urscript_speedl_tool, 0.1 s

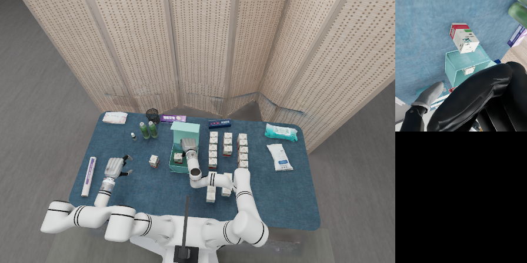R -91 1152 541, -59 81 -3, -10 -4 99, 56, tips -23 90 129, -32 141 135, -30 88 80, -45 93 66, -61 88 57. L -367 1103 428, 62 70 36, -4 -42 90, 49, tips -5 85 133, 11 131 144, 18 90 83, 33 90 74, 51 91 69. Camera 1317, 0 86 51, 100 0 0

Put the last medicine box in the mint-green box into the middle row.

speedl(in_tool([0.034, -0.011, 0.016, 0.16, 0.08, 0.08]), a=5) # right
rq_move(97) # right
set_thumb([0.000, 0.000, 0.000]) # right
set_index([0.000, 0.000, 0.000]) # right
set_middle([0.000, 0.000, 0.000]) # right
set_ring([0.000, 0.000, 0.000]) # right
set_little([0.000, 0.000, 0.000]) # right
speedl(in_tool([0.000, 0.000, 0.000, 0.00, 0.00, 0.00]), a=5) # left
rq_move(119) # left
set_thumb([0.000, 0.000, 0.000]) # left
set_index([0.000, 0.000, 0.000]) # left
set_middle([0.000, 0.000, 0.000]) # left
set_ring([0.000, 0.000, 0.000]) # left
set_little([0.000, 0.000, 0.000]) # left
